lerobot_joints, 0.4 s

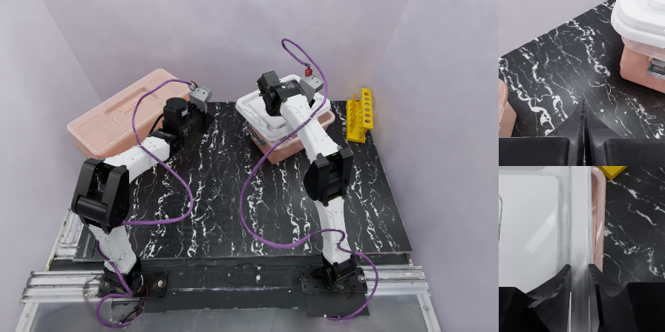R joints 23 128 135 -77 56 67, 484 -237 217, 48 -70 -53, -82 -58 2, 18. L joints -20 107 77 15 14 4, 512 73 187, 79 -55 -27, -57 -82 0, 0. Camera -153 -28 897, 54 -3 -84, -2 -100 2
{"right_j1.pos": 22.6, "right_j2.pos": 128.1, "right_j3.pos": 134.6, "right_j4.pos": -77.3, "right_j5.pos": 55.8, "right_j6.pos": 66.7, "right_grip.pos": 20, "left_j1.pos": -20.2, "left_j2.pos": 107.5, "left_j3.pos": 76.6, "left_j4.pos": 14.5, "left_j5.pos": 14.0, "left_j6.pos": 3.8, "left_grip.pos": 0}

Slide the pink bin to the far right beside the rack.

{"right_j1.pos": 22.7, "right_j2.pos": 130.9, "right_j3.pos": 136.4, "right_j4.pos": -82.4, "right_j5.pos": 60.6, "right_j6.pos": 72.0, "right_grip.pos": 4, "left_j1.pos": -20.3, "left_j2.pos": 107.6, "left_j3.pos": 76.7, "left_j4.pos": 14.2, "left_j5.pos": 14.3, "left_j6.pos": 3.6, "left_grip.pos": 0}
